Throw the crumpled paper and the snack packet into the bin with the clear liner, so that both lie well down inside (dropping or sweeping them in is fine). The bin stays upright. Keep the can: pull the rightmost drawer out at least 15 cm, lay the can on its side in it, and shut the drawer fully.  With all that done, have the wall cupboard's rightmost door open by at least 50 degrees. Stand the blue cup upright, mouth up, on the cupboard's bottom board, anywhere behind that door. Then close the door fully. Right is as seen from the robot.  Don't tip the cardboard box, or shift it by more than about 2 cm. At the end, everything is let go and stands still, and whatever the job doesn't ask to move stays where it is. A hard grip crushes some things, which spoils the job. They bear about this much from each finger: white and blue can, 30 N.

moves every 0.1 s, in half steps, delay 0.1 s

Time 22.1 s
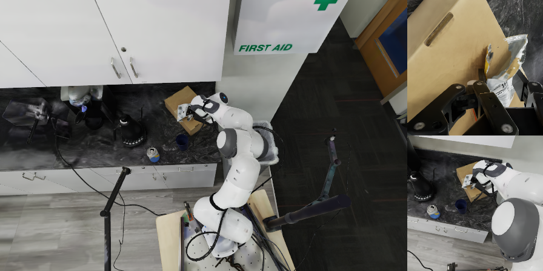C564 R479811438440578515421439503037e544695334

R502504497
R502504497
R502504497
R502504497
R502504497
R502504497
R502504497
R502504497
R502504497
R503480495
R506456494
R526432488499500497490
R544410483499500494490
R564412470497498491490
R578424453493496488490
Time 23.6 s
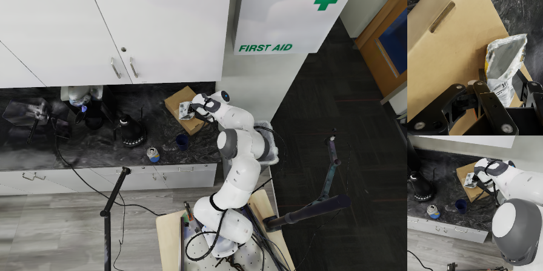C564 R486803440442579518420441503037e545691331

R587446442491496487490
R591464440493496486490
R591472440493496486490
R588474440493494486490
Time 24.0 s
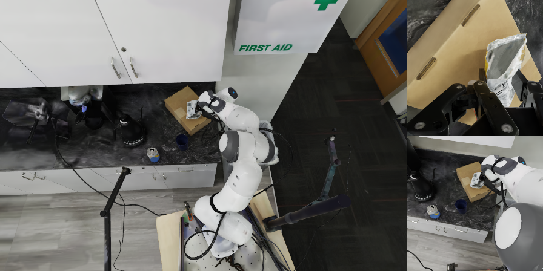C564 R499800437447583517416446505037e546685326

R587472442493494486490
R587472442494494487490
R586472444494494487490
R584474443494492487490
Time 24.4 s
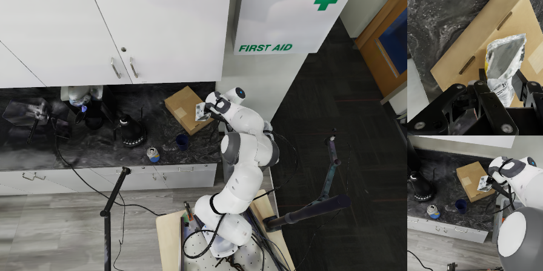C564 R514800433453587516413452507036e547682322

R584476443494492487490
R584480443494492487490
R583482444494492487490
R582486443494492487490
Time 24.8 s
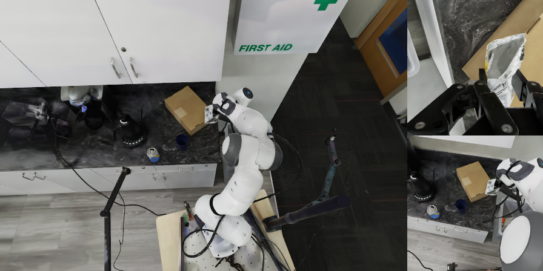C564 R528800428460591515409459508036e548679318

R581488445494492487490
R580492446496492488490
R578494448495492490490
R578496448495492490490
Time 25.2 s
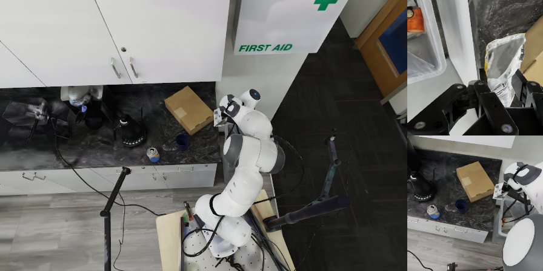C564 R543801424467593513406466509036e550677316

R577500450493492488490
R577502450494492487490
R575504450494492487490
R574506452496492488490
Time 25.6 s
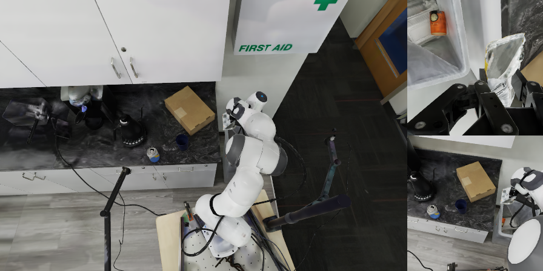C564 R559805419475596511404474510035e551677315

R572510454496494488490
R574512459496494488490
R574516462496494488490
R574520467499494487490
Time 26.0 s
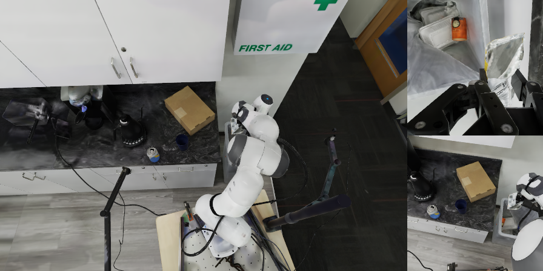C564 R570808414482598508402481510035e553678315

R547514478500494493490
R541516481500494493490
R537516483499494494490
R539514484499494494490
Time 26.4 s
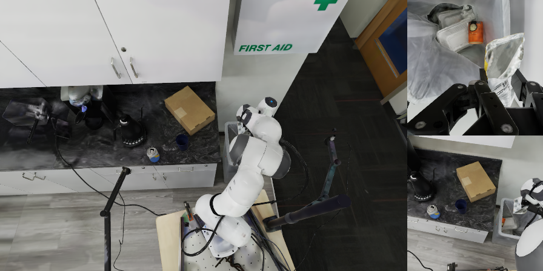C564 R580811411487599507401487511035e554679315

R526510488500494496490
R522506492501494498490
R518504495501494498490
R517504496501494498490
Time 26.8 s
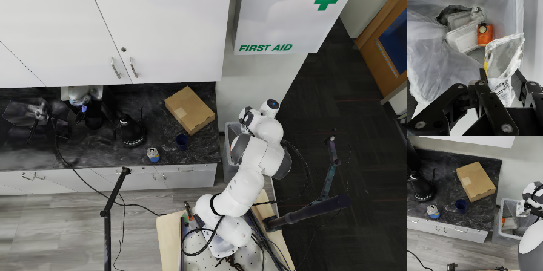C564 R585814409490599507401489511035e555680316

R517504496501494498490
R514502497501494498490
R511502498501494498490
R511502498500494500490
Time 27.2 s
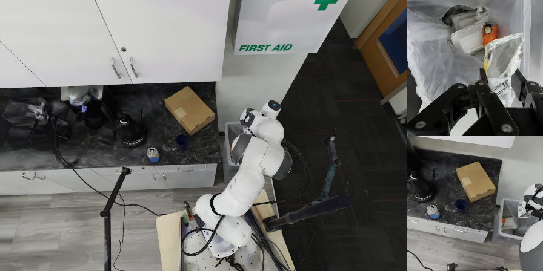C564 R588815407492599507401492511035e556680316

R510502499500494500490
R506500502500494500490
R502498504500494500490
R497496505502494501490
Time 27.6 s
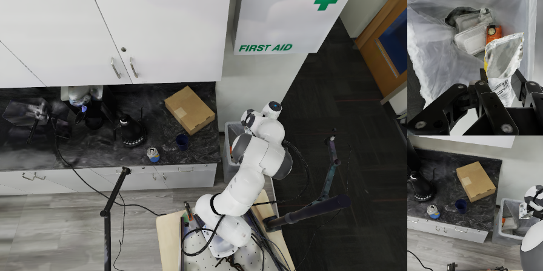C564 R590816407493600506401493511034e556681316

R496496507502494501490
R494494506501494503490
R494496506501494503490
R494496506
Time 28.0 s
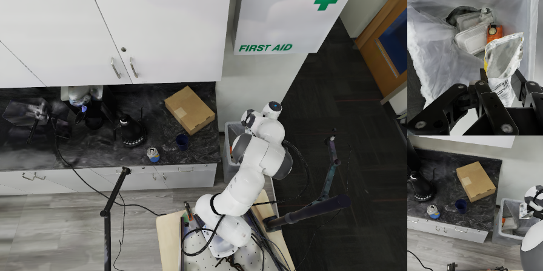C564 R590815407494600507401493509034e557681316

R493496503
R492498502
R492498502
R493498500
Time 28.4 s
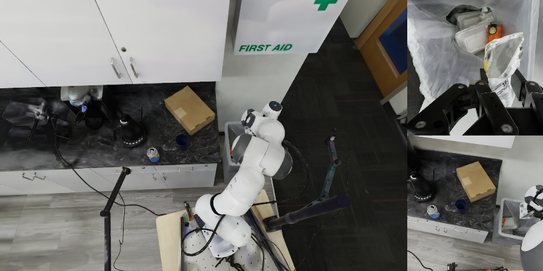C564 R590815408494600507401493508034e557681316

R494498498
R497498498
hold
hold
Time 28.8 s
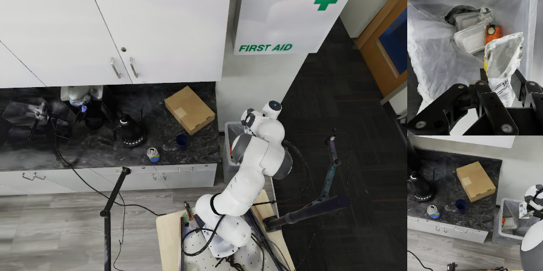C564 R589815408493600506401492508034e557681316

hold
hold
R501500498500500500540
R501500498500500500540
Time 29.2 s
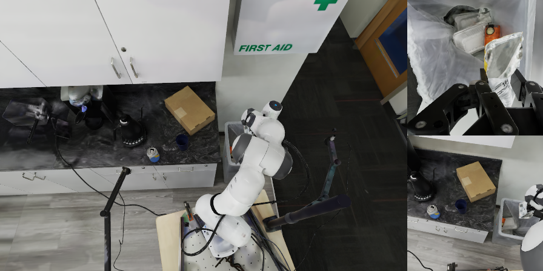C564 R590815408492599506401492508034e557681316

R500500500500500500540
R500500500500500500539
R498500499500500500530
R500500500500500500521
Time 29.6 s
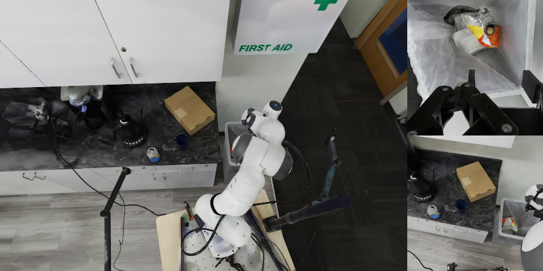C564 R590815408492599506401492508068e557681316

R500500500500500500513
hold
hold
hold
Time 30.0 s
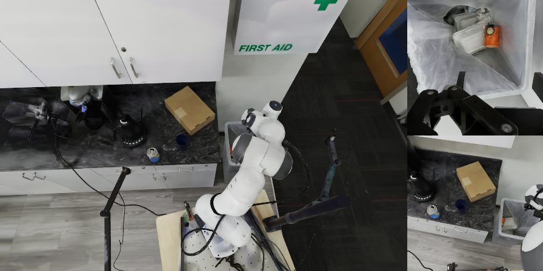C564 R590815408492599506401492508081e557681316

hold
hold
hold
hold
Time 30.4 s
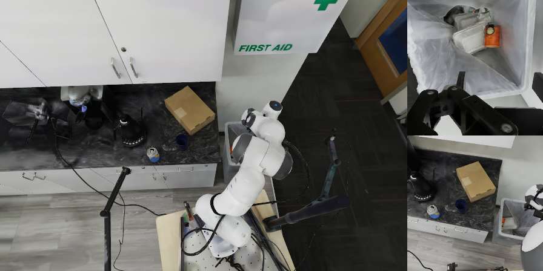C564 R590815408492599506401492508081e557681316

hold
R479496484499494494460
R459494471500490488460
R438490456501486484460
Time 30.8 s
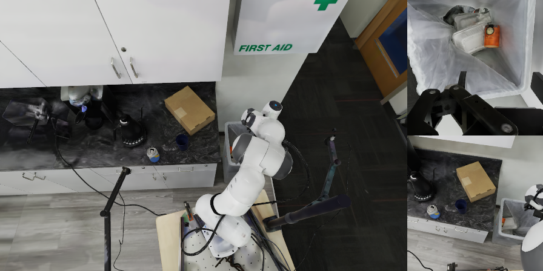C564 R588815407492599506401491507069e555680316

R425484442501482477464
R421476435503480473473
R421472428502482471482
R424470425503484469492
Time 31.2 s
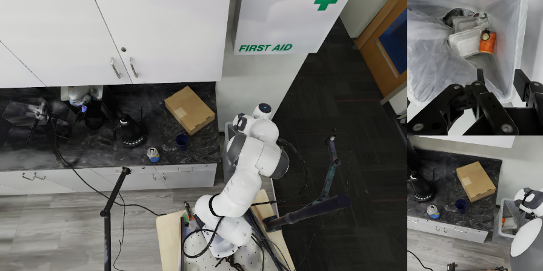C564 R576816402499600505400499496032e549675313

R427468425505484470500
R426468426506484473500
R426468426506484473500
R425468428507484474500
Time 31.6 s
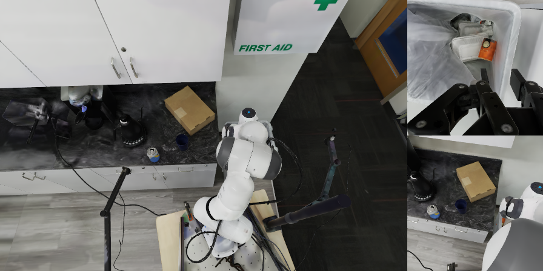C564 R565814393510599505402511486033e540669309

R423470431509484475500
R421472435508482477500
R418474435510482478500
R416478439509482479500
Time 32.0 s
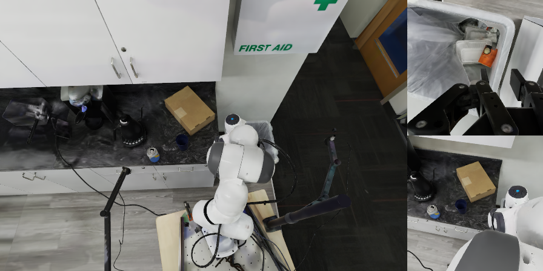C564 R554812384522597506406523476033e532664303

R415480440509482479500
R414484442509482479500
R416488442509482479500
R418492443507482478500
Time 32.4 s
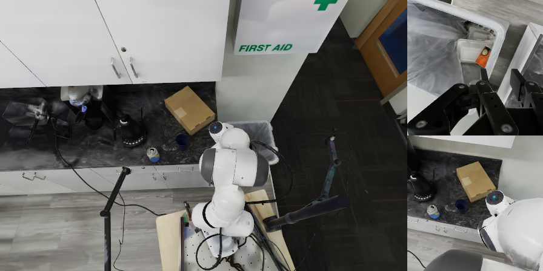C564 R539812376532594511412534466033e526662298

R420494444508482477500
R418498447508480477500
R415502450508480477500
R416508453508480477500
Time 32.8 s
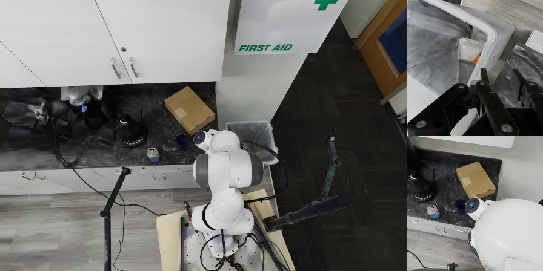C564 R527814369541590515421543457033e521661297

R417512459508478477500
R418520461508478477500
R417528463507478478500
R417538466504478479500
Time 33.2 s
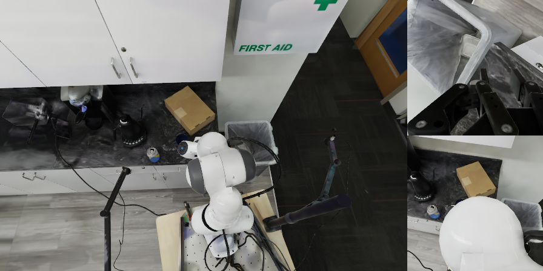C564 R517816364548585521430552451033e516662298

R417544470504478479500
R417548478506478480500
R415552484507478478500
R416558486506478480500
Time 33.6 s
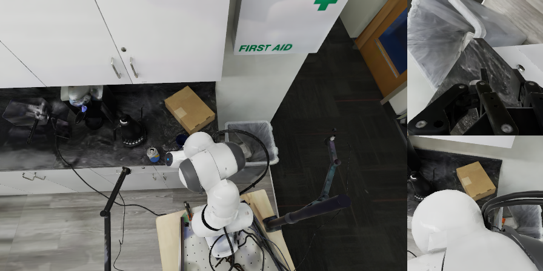C564 R504822358556578527444560443033e508666304

R417564489506478480500
R417568492507478481500
R418572495507478481500
R418574495507478481500
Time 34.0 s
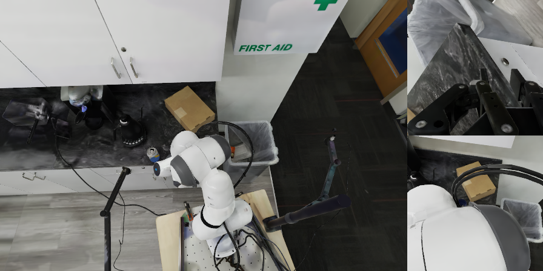C564 R495828355561572533456565438033e500673311

R418576495506478483500
R418576495506478483500
R418576495506478483500
R418576495507476481500
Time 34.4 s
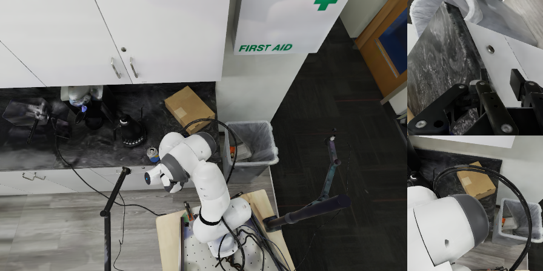C564 R483838352565565539471569434033e487686318

R418576495507476481500
R418576495507476481500
R417576496507476481500
R417576496506476480500
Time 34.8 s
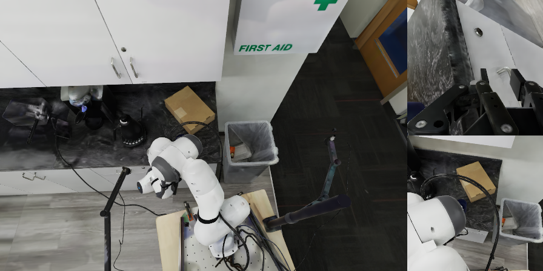C564 R473846350567559546482572433033e477697320

R417576496506474480500
R432582509505476482500
R448586519505476482500
R482578539504482486500
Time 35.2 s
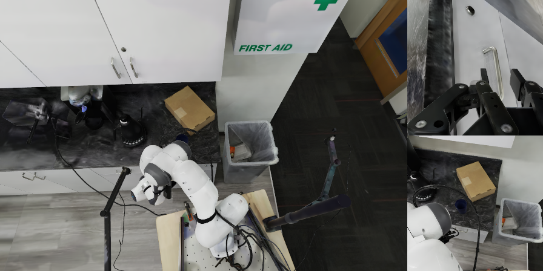C564 R463856348567552552496573432033e467710319

R510566551505486492500
R525552554505490496500
R517532544504492500500
R511526535503492502500
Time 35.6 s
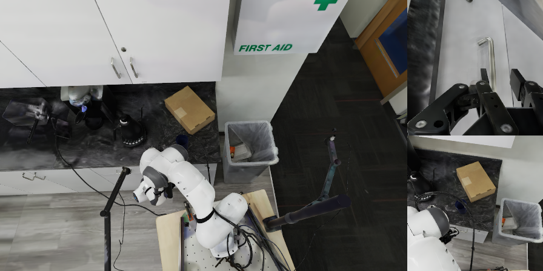C564 R467864353569548555501574433033e464719320

R506524528502492504500
R507524526500492504500
R506524523500492504500
R506526523498492506500
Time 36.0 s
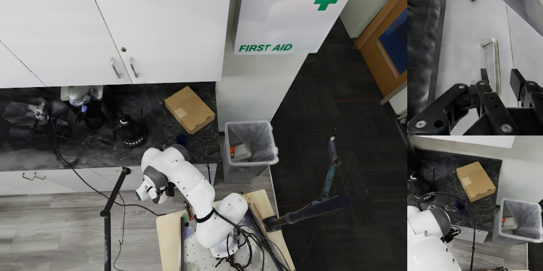C564 R469865355569547555502575433033e465721321

R506526523498492506500
R506526523498492506500
R506524523501492506500
R503522518501492506500
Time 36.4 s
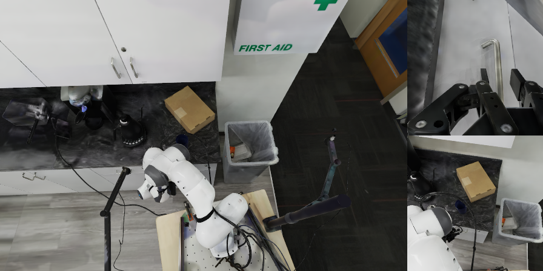C564 R471867358569547555502574433033e465722322

R497520515501492506500
R495518511500492507500
R494516510500492507500
R494514510500494507500
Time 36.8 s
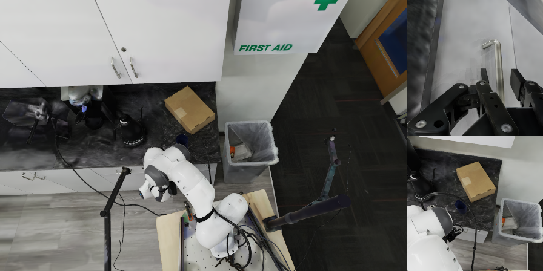C564 R471867358569547555502574433033e465723322

R495514511501494506468
R497512508501494506468
R498508503501496503471
R498504499502498501480
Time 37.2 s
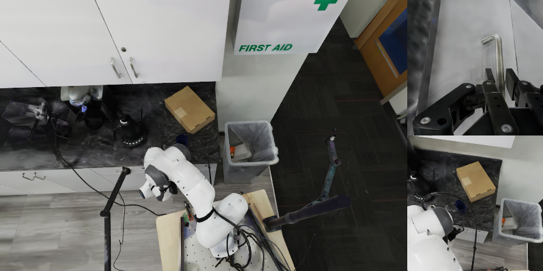C564 R471869359566549556503574433012e466723322

R498498499502500501489
R498498499502500501491
R498498499502500501491
R498498499502500501491
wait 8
R500498474499500502491
R501498451494500501491
R501498420490500501491
R503498400486500500491
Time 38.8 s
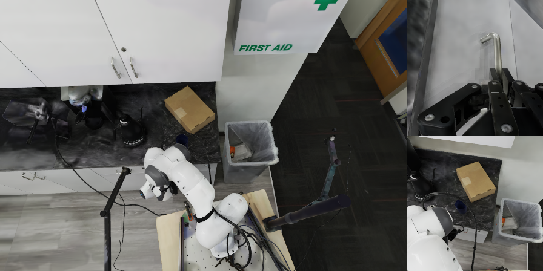C564 R471869357566550557503573432010e465722322

R503498400486500500491
R503498400483502501491
R503498407481504500491
R503498414481504500491
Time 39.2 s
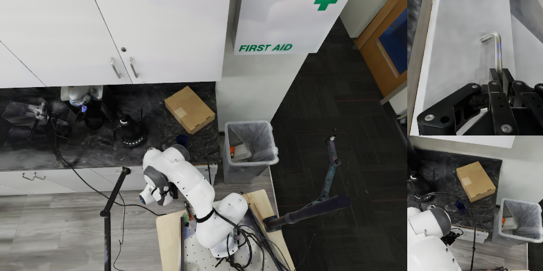C564 R471869349565552556504571430010e465721321

R502498430486506500491
R502498435486506500491
R501498439486506500491
R502498442486506500491
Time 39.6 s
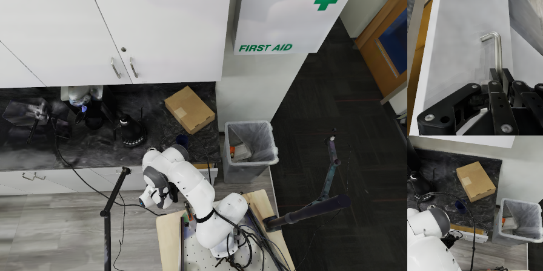C564 R471869344565553554505569427010e464720320

R500498441486506500491
R501498439486506500491
R501498439486506500491
R500498441486506500491
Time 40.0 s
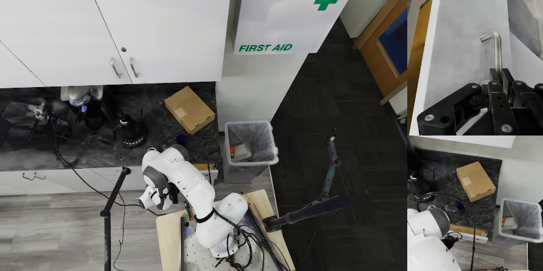C564 R471869341565554553504567426010e464720320

R501498446487506499491
R501498453488504500491
R501498458488504500491
R500498462488504500491
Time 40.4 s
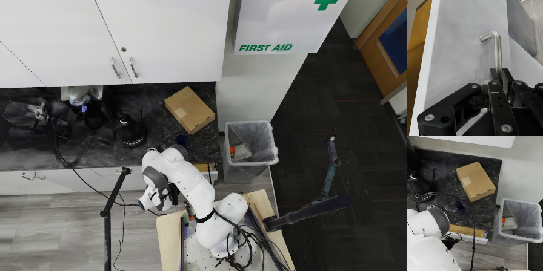C564 R471869339565555553504566425010e464719320

R500498462488504500491
R499498464489504498491
R499498464489504498491
R499498464489504498491
R500498481489504498491
R498498499489504498491
R498498499489504498527
R498498499489504498527
R500498500491506499526
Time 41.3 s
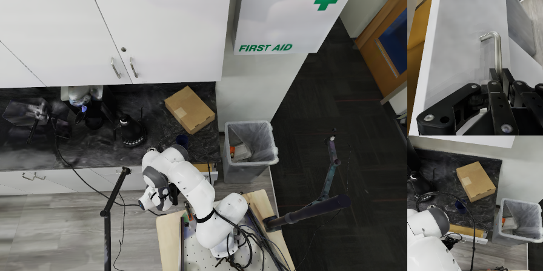C564 R471870339564556552504565424020e464719320

R503494499494506498517
R501490498495504497508
R501490498
R499490497
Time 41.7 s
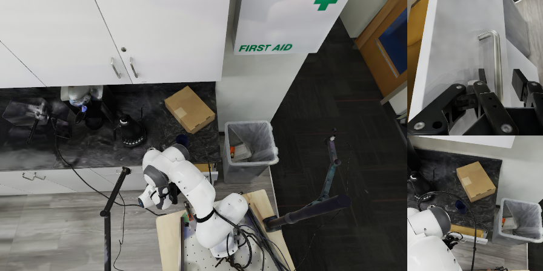C564 R471870339566557548503562422037e465719321

R499492497
R499494497
R501496498
R501496498
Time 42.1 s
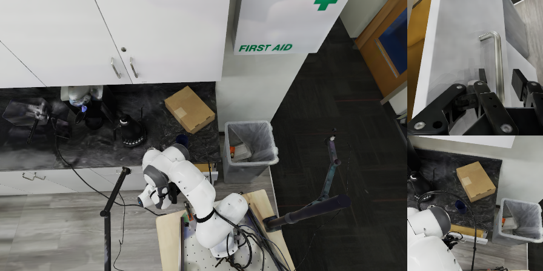C564 R471869339566557548503562422037e465718320

R501496498
R484482485
R467468474
R465440473491496506516
R471416482484492511516
R484398492476490515514
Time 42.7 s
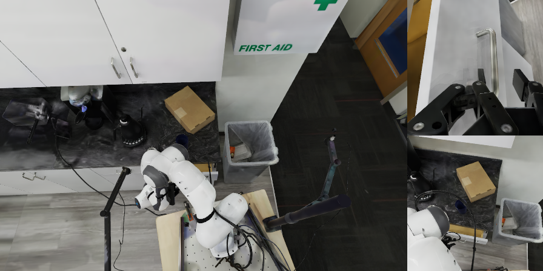C564 R466865336564560547503560420048e467712320

R493390496468490520505
R499390502462490523500
R500392504460490525500
R495422523462490523500
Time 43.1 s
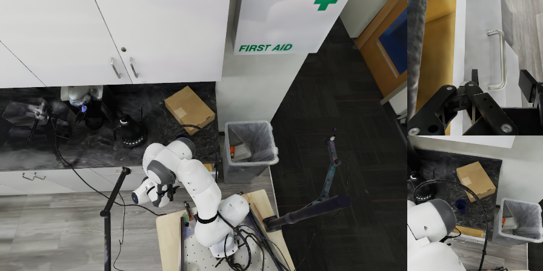C564 R463851336555574539502545411053e477696319

R487452539465490521500
R486492548472490518500
R485524550476492515500
R498552537482496510500
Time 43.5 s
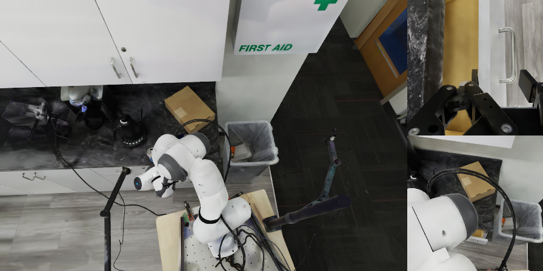C564 R462845343546584529503531405053e488687321

R508568531490498505500
R513576528495498504500
R513580525
R506564506
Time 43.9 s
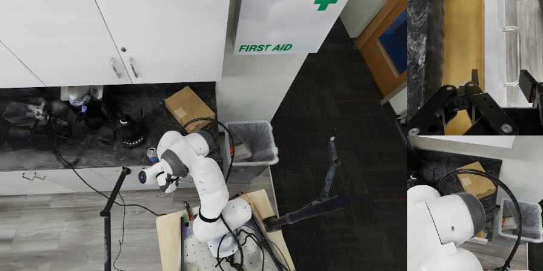C564 R465851345545585526504527404053e489689324

R497548486
R491532459495500504500
R488522440492500502500
R490520415486500503500
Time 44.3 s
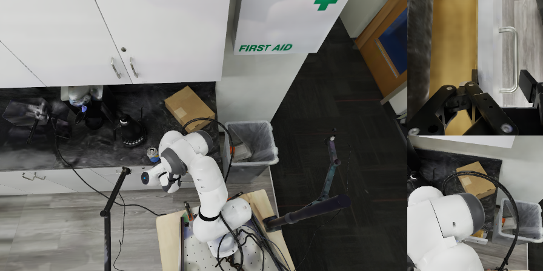C564 R466854343545586525504525403053e488692325

R492520390480502501500
R492520371476502501500
R492520369473502502500
R493520393477502502500
